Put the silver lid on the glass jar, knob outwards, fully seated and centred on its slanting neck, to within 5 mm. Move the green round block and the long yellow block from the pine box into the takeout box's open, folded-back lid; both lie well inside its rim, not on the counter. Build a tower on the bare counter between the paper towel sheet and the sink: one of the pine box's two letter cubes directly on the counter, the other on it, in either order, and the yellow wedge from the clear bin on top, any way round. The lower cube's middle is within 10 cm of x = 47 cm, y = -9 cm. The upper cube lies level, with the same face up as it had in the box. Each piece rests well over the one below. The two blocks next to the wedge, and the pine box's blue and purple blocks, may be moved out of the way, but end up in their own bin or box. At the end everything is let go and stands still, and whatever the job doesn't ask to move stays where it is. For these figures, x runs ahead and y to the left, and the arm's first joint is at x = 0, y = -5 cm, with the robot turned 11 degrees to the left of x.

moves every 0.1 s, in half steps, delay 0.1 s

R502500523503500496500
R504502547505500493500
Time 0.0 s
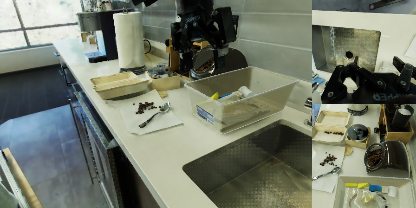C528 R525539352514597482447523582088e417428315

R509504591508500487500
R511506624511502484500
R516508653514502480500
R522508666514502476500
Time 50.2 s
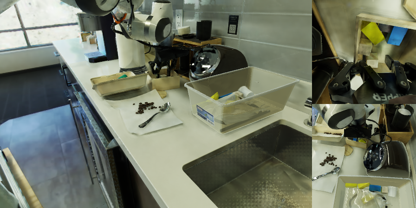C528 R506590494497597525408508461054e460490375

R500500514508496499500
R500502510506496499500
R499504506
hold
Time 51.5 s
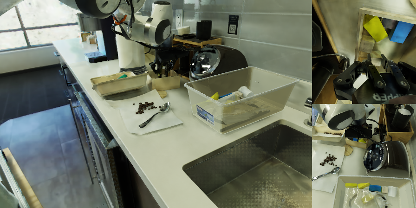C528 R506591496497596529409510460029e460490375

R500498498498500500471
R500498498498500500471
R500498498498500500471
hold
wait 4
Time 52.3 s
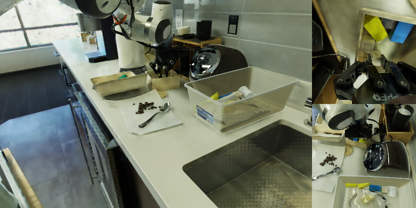C528 R506590496497596528409510460029e460490375

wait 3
R497496491
R494494485
R493480481
R492466476
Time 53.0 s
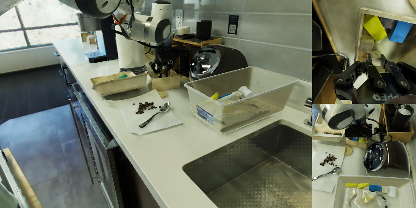C528 R506590496497596528409509459029e460489375

R494446475
R496432473
R497410461500504502490
R495394448499506504490
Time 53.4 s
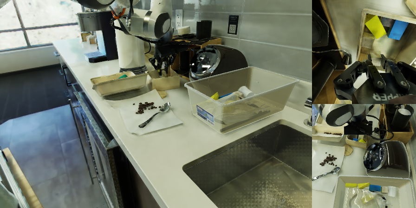C528 R507582495499596528410512459029e460483372

R488410403499524508490
R485430362500542510490
R479458326500554512490
R476476307500560510490
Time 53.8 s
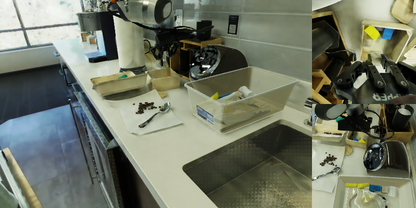C528 R509570484501596528404509472029e459470364

R474484295501564508490
R475486293501566508490
R473482292503566507490
R474478297503566507490
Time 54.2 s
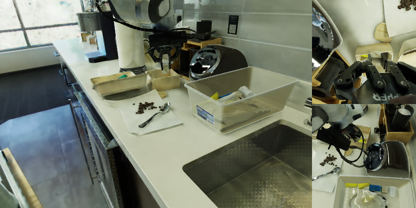C528 R509569459505596526400504502029e454453352

R476476299503566505490
R477476301503566505490
R483482304504566503490
R490490308504566503490
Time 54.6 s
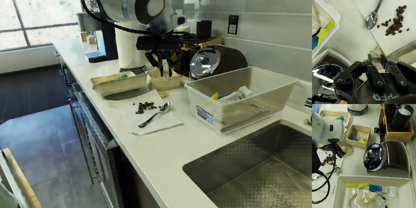C528 R508567433509597523406501533029e445441341

R502500312504570499490
R509510317505572497490
R518522324505574497490
R525530330505572497490
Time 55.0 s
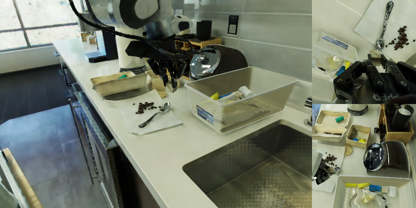C528 R512569407515597519422500563029e438436333

R528538349505568495490
R529542365503564494490
R519548400505546495490
R510554431505528497490
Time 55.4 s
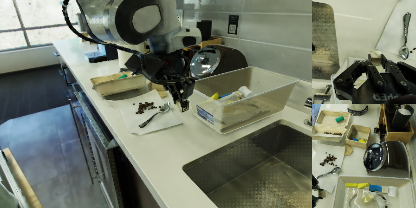C528 R518575384521597511446502584029e438435330

R502566462507514497490
R500578478506506499490
R498578487504504499490
R499574492
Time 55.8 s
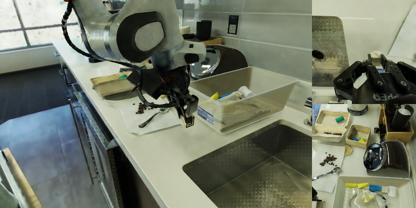C528 R518584378522597511451501587029e443437331

R500552498
R503530505505502497490
R505512509507502497490
R505504509507502497490
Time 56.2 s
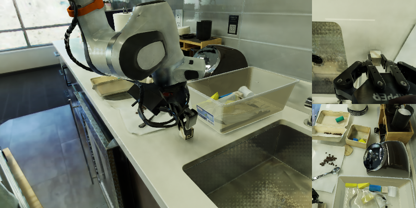C528 R518590377521597510451502587029e447440334

R503502509505502497490
R501502506505502497490
R499504506
R498506502
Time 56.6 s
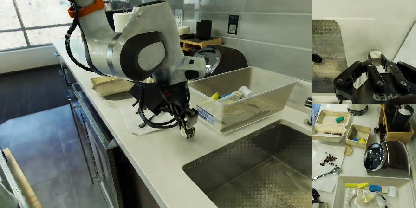C528 R519590378523597512452501587029e448441334

R496504499
R496502497
hold
R498498498
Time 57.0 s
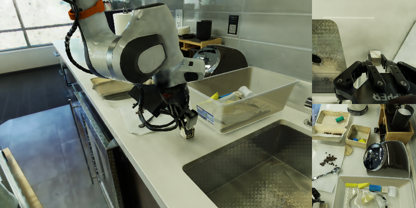C528 R519591378523597512452500588029e449441335

hold
hold
hold
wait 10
R498498498500500500518
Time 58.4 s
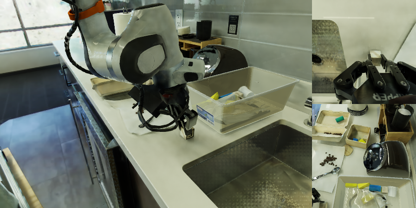C528 R519591378523597512452500588029e449441335

R498498498500500500518
R498498498500500500518
R500498500500500500511
hold
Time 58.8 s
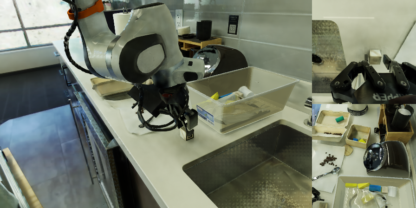C528 R518590378523596512452500588047e448441335

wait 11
R498476498
R494450497
R488416510
R479388519
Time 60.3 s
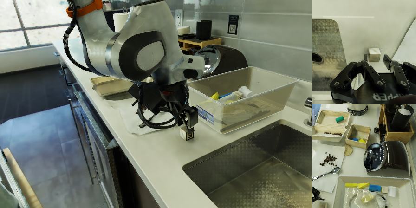C528 R519587379524596513452500588047e445439333

R468394557
R456412592
R449436619
R450456638
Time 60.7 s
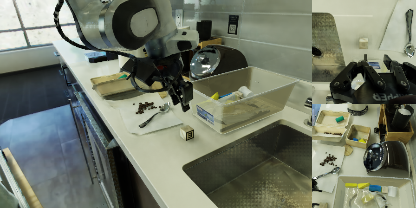C528 R514572390524596514451500587047e435434330

R463468646
R477476648
R490484653498506502500
R500494656498512502500
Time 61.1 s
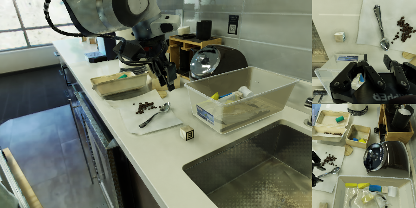C528 R507565411524596514451499587047e433434334

R509508662498518500500
R516516667498522500500
R522524670498524500505
R528528669498524500505
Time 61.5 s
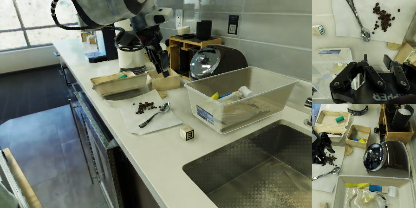C528 R505563433526596513460499591049e436438343

R534530670498524500506
R536530670498524498500
R535530672498524498500
R533530674498524498500
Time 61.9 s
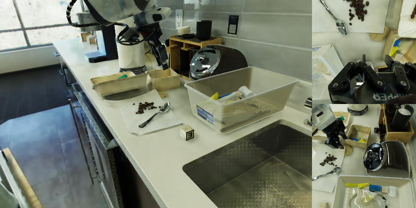C528 R507564456527596511470497595055e440448356

R532540668496524497500
R529548661498524498500
R525566638498518498500
R521580617498512500500
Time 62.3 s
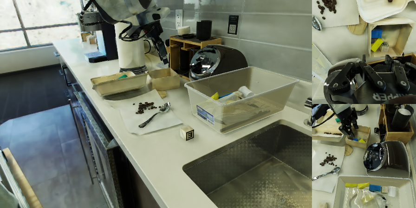C528 R509566477530595508480498598055e443461369

R517586588498508500500
R515584567
R513564545
R509544530
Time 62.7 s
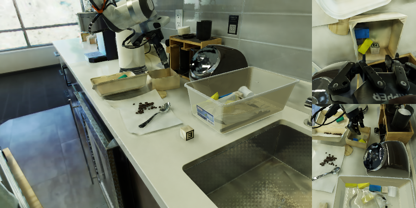C528 R510575486531595508483497598055e445473378

R505526519
R502516513
R501516508
R497518506
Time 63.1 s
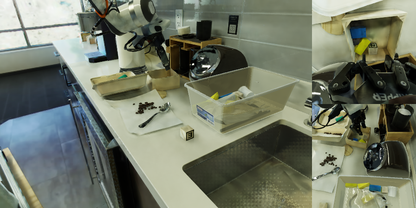C528 R511576488531595508483498599055e445477380

R497520506
R497516506
R499510504
hold
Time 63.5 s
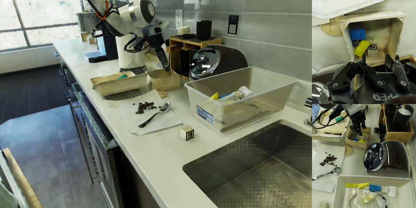C528 R511579489531595506484499599055e445479381

hold
R500494498
R498496498
R499498496
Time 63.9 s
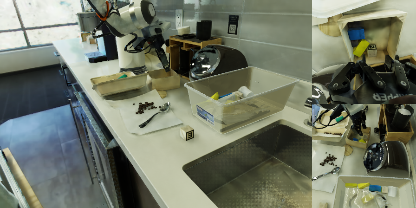C528 R511579489531595507484498599055e445480381

R499498496
R499498496
R499498496
R499498496
R499498496
R499498496
R499498496
R499498496
R499498496
R499498496
R499498496
R502512500
R506526503500498502500
R507540505
R509550508
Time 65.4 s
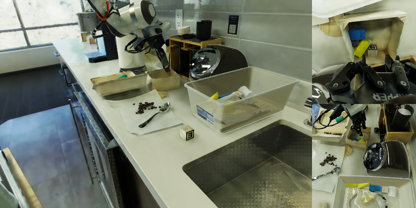C528 R511580488530595506483499599055e446480381

R510554512
R511556516
R513550520
R514544523505498497500
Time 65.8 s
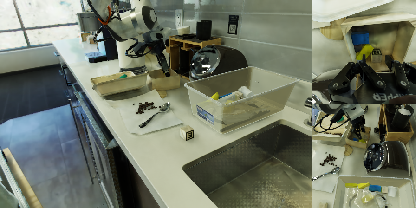C528 R511586486529596503484502599055e446482382

R516532527507498497500
R515522529507498497500
R515516529509498495500
R513512529509498495500
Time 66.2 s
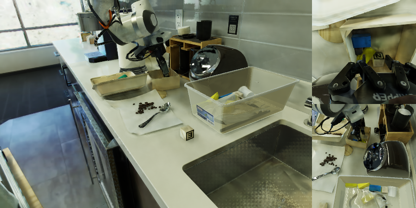C528 R511588486528596503484502599055e447484382

R513512529509498497500
R512514526507498497500
R512514522507500497500
R509512518
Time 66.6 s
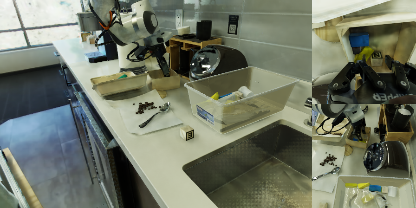C528 R512589488529596505483500599055e447485382

R506506511
R503500507
R502496502
R500494500
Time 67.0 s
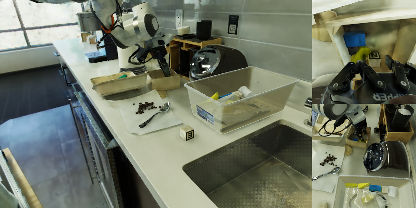C528 R513591490530595507483498599055e447488383

R499496496
R497498495
R497500493
R497500493
R497500493
R497500493
R497500493
R497500493
R497498493
R497498495
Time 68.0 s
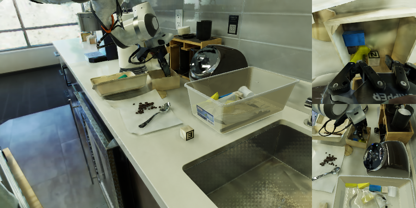C528 R513591490530595507483498599055e447488383

R499496496
R498496498
R498494498
R498494498498500500460
R498494498498500500460
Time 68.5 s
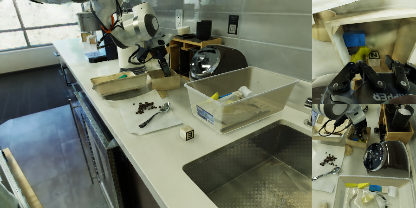C528 R513591490530595507483498599051e447488383

R498496498498500500460
R499498496498500500460
R499500496498500500469
R500500498498500500471
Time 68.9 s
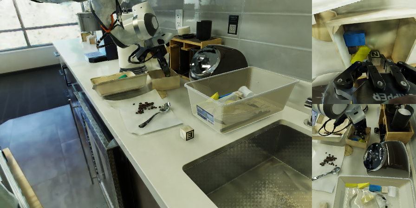C528 R513590489530595506483499599029e447487383

R500500498500500500471
R500500500500500500471
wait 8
R497498495
R492496488
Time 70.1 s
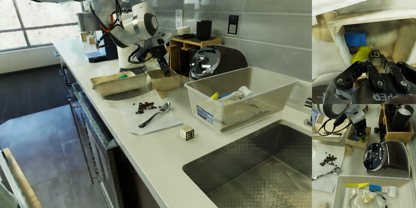C528 R513590489530595506483499599029e447487383

R488484486
R488472488
R487452494
R489438496
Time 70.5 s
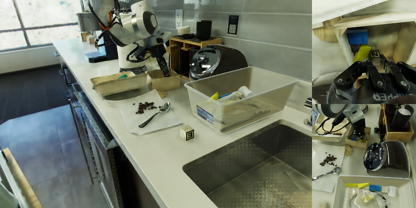C528 R511587488530595505484500599029e446483382

R486416489
R483400479
R481412434500494502490
R480432391498490502490
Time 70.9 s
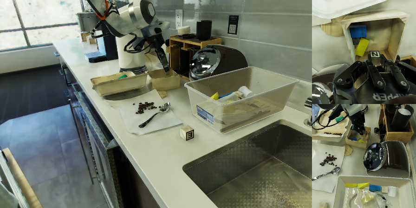C528 R510574487531595507483498599029e444474378

R481458353497486504490
R484476333500482502490
R483484325502480502490
R480484322502480502490
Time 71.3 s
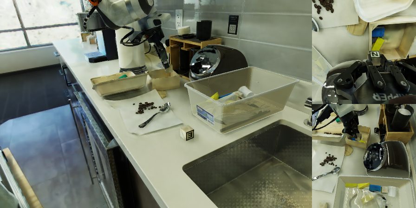C528 R510570463530595505479501598029e442456365

R475480325504478503490
R474476331504478501490
R475474335504478499490
R479474338504478499490
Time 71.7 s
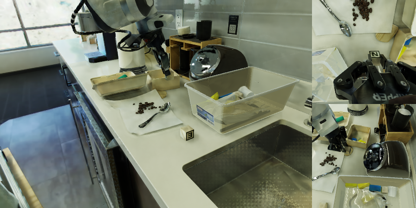C528 R509569440529596506473502596029e439444352

R486474343504478499490
R496476345506478499490
R510478349507478497490
R519482351507478497490
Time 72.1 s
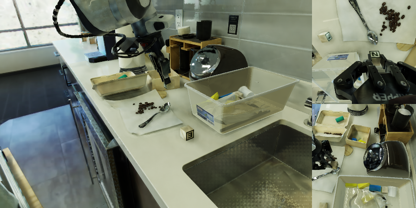C528 R508568415528596508465503594029e434436339

R529486357507478497490
R536488360509478497490
R541496377509478497490
R543504392507480497490
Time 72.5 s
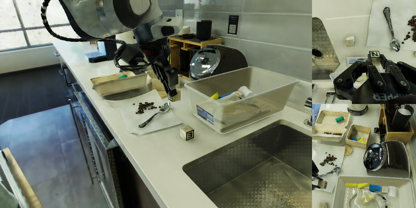C528 R511569391525596510457501590029e431432329

R539518424505484495490
R535530449505488493490
R531544475505492493490
R532558489505494495490
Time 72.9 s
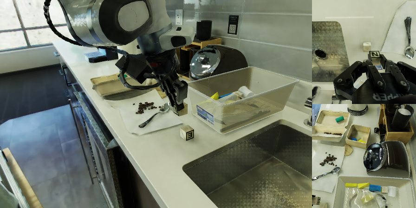C528 R513573379525596512453501588029e432432327

R535562498505494495490
R538562500505496495490
R539544507505496495490
R539526511503496494490
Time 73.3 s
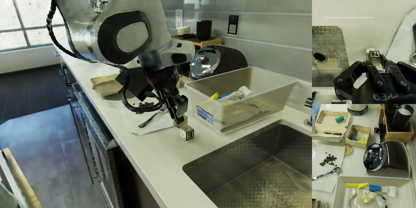C528 R513582376524596513453500588029e437434329

R538508515503496492490
R539498519503496492490
R539496519503496492490
R537496521503496492490
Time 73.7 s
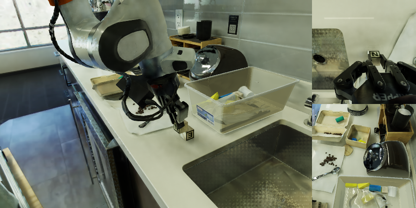C528 R513583376525596513452500588029e439436331

R533500518503496494490
R522504512
R513506506
R504504503
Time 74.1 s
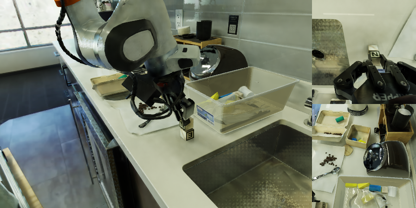C528 R518583378527595514451501587029e441436332

hold
R496498501
R496496499
R496496497
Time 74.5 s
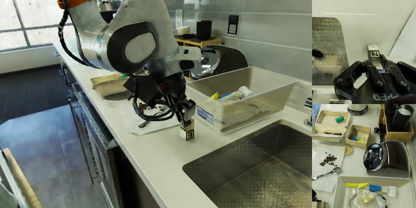C528 R518583378527595515451500587029e442437333

R499496496
R499496496
R496496497
R496496499
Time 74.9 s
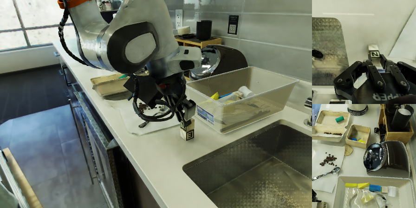C528 R518583378527595515451500587029e442437332

R496496499
R496496499
R496496499
R496496499
R496496499
R496496499
R496498499
R496500499
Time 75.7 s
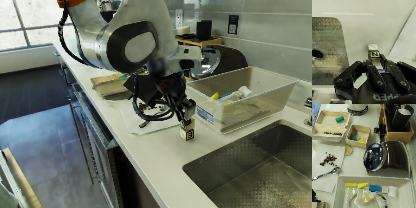C528 R518583378527595515451500587029e442437332

hold
hold
hold
hold
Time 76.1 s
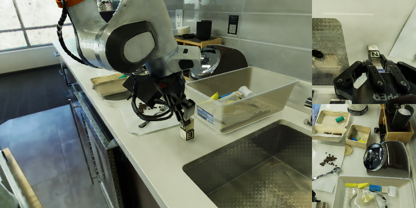C528 R517583378527595515451500587029e441437332

hold
R500500500500500500519
R500500500500500500519
R500500498500500500519
R500500498500500500512
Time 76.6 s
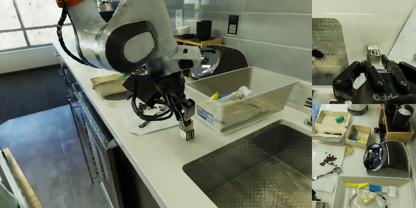C528 R517583378527595515451500587045e441437332

hold
hold
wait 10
R498472500
R496448499
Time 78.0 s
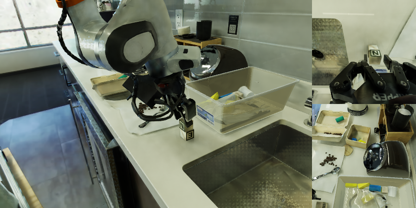C528 R517582378527595515451500587048e440436331

R505410509
R510384514
R532376538
R554378562
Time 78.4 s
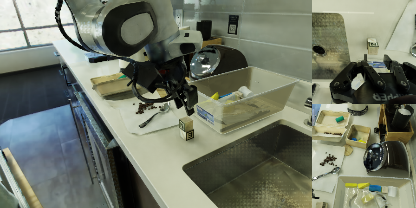C528 R519569380528595516451500587048e434433327

R572406579504500513500
R582436591510500526500
R589472598519498544492
R598498604527496557492
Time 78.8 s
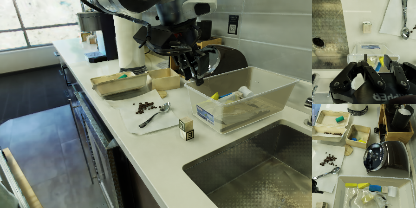C528 R528553389520596519451493587045e432432326

R605524607532494564493
R611542610535494569500
R601566607531494556500
R590580603525496545500
